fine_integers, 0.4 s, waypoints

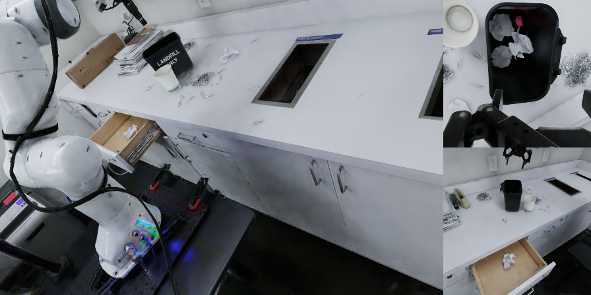R 665 407 288, 19 11 -97, 51 84 20, 88. Camera -8 -664 548, 39 65 -66, 52 -74 -42
66516,40680,28766,8134,28607,2429,8813

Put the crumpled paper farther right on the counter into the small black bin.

66268,40422,28715,8141,28620,2409,8819
